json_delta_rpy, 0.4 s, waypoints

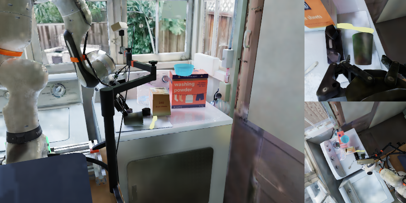R 224 -438 77, -16 -51 -85, -96 29 1, 88. Camera -921 -194 565, 89 -30 -34, -32 -95 0

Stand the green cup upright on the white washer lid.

{"arm": {"position": {"x": -3.6, "y": -15.6, "z": -49.7}, "rotation": {"roll": -0.6, "pitch": -0.2, "yaw": -0.1}}}
